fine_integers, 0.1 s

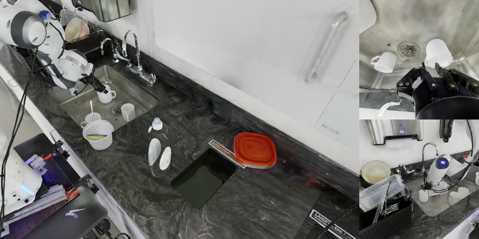R 563 292 101, 52 -15 -84, 28 96 0, 35. Camera 102 -749 924, 51 49 -71, 70 -72 1
56301,29190,10117,3644,25483,-1064,3547

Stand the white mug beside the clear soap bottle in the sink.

55133,26712,15363,3801,27278,-796,7615
